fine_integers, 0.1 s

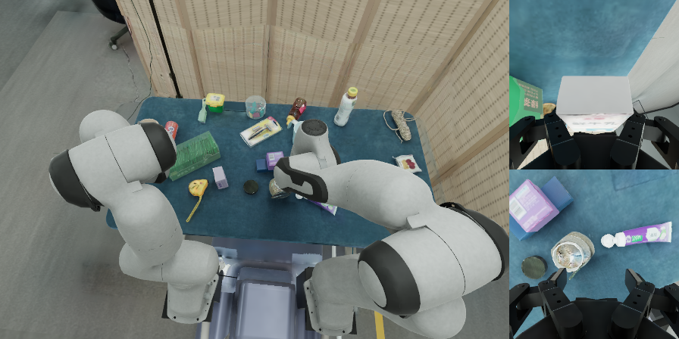R 352 -105 176, 0 0 -100, -44 -90 0, 75. L 382 544 91, 67 32 -67, -19 95 27, 62. Camera -113 26 1106, 47 3 -88, 8 -100 1
35186,-10510,17611,-30559,7149,-55,7504,38247,54376,9140,-925,23407,4103,6218

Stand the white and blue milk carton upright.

35191,-10512,17618,-30573,7157,-45,7515,38217,54533,9041,4089,23585,6270,2362
